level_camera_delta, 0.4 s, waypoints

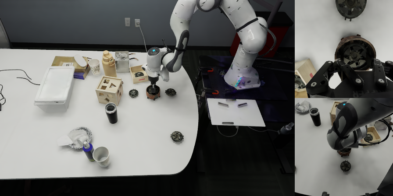R 43 1084 970, 1 100 0, -4 0 -100, 59. Camera 1140, 0 77 64, 100 0 0

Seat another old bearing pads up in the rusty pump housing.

R499507500500500500460
